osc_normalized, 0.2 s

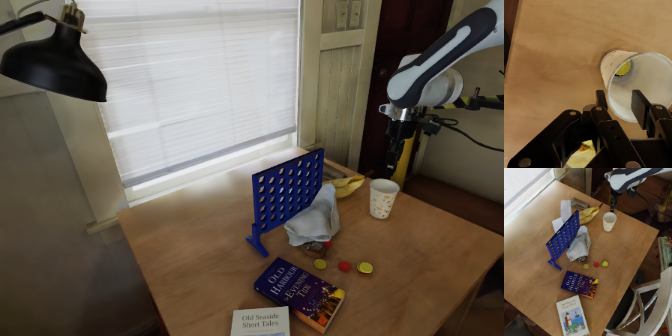R 407 -372 148, 3 11 -99, 18 98 12, 32. Camera 444 526 605, 41 -78 -47, -90 -43 -6

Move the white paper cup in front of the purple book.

[-0.001, -0.002, -0.007, 0.005, 0.000, -0.003, 0.28]
